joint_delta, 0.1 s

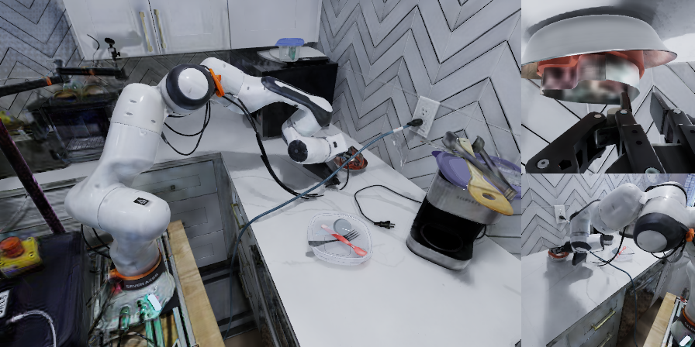R joints 45 38 -43 -99 144 151 -120, 811 117 67, 88 29 -38, -27 96 12, 25. Camera 109 -551 589, 35 74 -57, 90 -44 -2

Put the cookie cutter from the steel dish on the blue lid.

R488516505514500487509475
